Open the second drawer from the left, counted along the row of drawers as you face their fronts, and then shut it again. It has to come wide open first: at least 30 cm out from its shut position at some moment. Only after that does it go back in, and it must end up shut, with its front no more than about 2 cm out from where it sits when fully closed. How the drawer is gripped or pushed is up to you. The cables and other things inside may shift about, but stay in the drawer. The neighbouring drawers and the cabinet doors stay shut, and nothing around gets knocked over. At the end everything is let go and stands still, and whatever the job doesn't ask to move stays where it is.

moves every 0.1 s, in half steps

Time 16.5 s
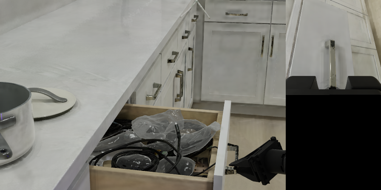C522 R560658518447529580539592493012

R387488521500494506490
R387488521501494508490
R381488521501492508490
R400488517501492510490
R390488518501492510490
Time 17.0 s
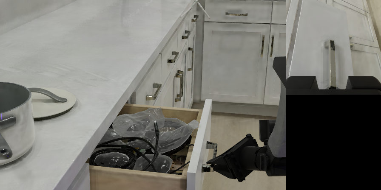C522 R547658521448531579541591491012

R380488519501492510490
R371488522503492510490
R390488518504492511490
R384488518503494510490
R382488519503494510490
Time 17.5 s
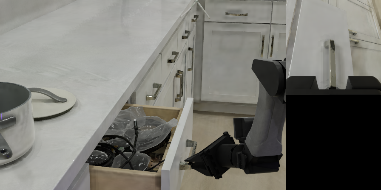C522 R533658524447531579541591491012

R374488519503494510490
R395488514503494510490
R390488516505496509490
R385488515505496509490
R375488517503494510490
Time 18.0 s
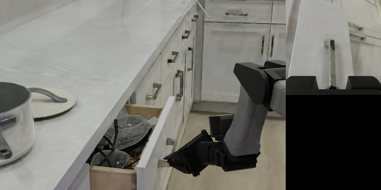C522 R519658527445532577541591491012

R395488514505496509490
R391488514507498508490
R389488514505498509490
R385488513503498510490
R404488509505500509490
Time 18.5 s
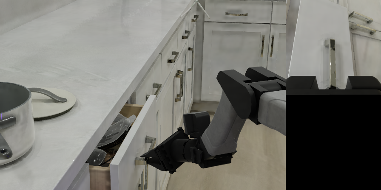C522 R504658530444532577541591492012

R413488509505502509490
R420490506503500510490
R422490504503498510490
R426490505505500509490
R434490502505500509490
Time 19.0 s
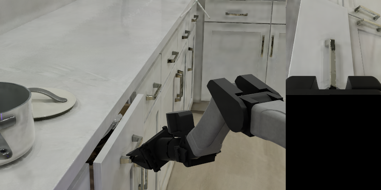C522 R496658532444531577541591492012

R439490500504500507490
R443490499504500507490
R449490499504500507490
R460490500504502507490
R471490501504502507490
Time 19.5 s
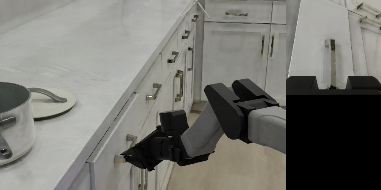C522 R492658533444532576541591492012

R476490503505504509490
R475490502504502507490
R475490502504502507490
R475492502504502507490
R475490502504502507490
R475490502505502509490
R477492501504502507490
R479492500504502505490
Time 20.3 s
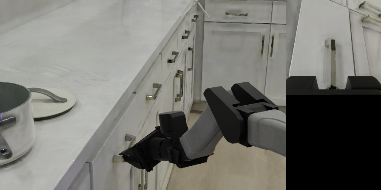C522 R491658533443529577539592494011

R485492499
R489492499
R491494499
R493494498
R494494500
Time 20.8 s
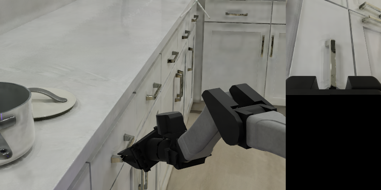C522 R490658534445529578539592494011

R495494497
R495494497
R503494503499500503520
R513492508501502502520
R526488517501504502520
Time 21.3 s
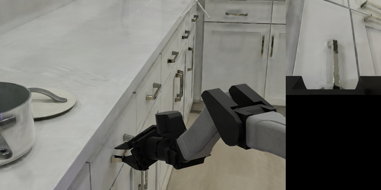C522 R489656534444527579535593493031

R550496524500506494500
R575494537501510491500
R589488543501512491500
R599486548503514489500
R606486550503514489508
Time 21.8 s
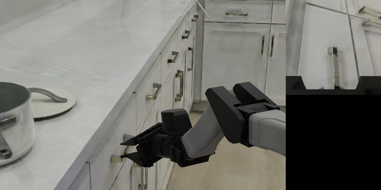C522 R494654537447525581532594491034

R598490544502512487508
R586498534500510485500
R576506522498508486500
R568514516497506484500
R567516514497506484513
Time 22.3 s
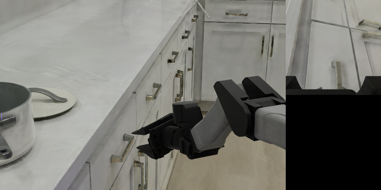C522 R501650542450524583530595491044

R567516514497506484513
R570514516497506484506
R571512517497506484500
R568510516497506484500
R563512514497506484500
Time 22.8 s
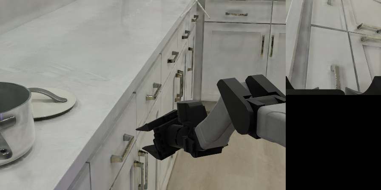C522 R505649544452524584530595490053

R556516510497504484500
R552518506497504484500
R552520506497504484500
R552520506497504484500
R547516508500504485500
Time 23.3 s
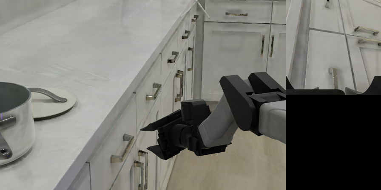C522 R509650544454526585532594488053

R531510505500502487500
R511508501501498491500
R497504497
R492502496
R492500496
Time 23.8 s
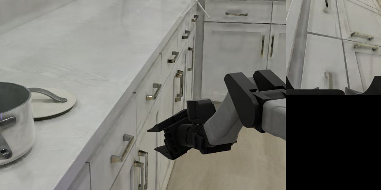C522 R513651545456528585537592489053

R492500496
R492500496
R495500497
R496500499
hold
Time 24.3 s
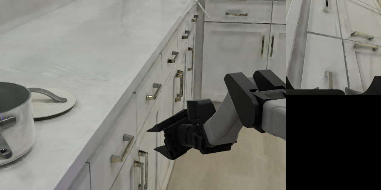C522 R513651545455528585537592489053

hold
hold
hold
hold
hold
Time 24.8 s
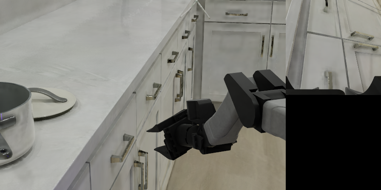C522 R513651545455528585537592489053

hold
hold
hold
hold
hold
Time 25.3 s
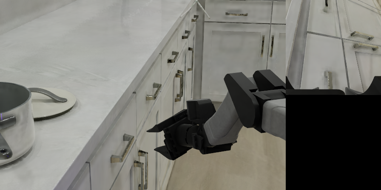C522 R513651545455528585537592489053

done
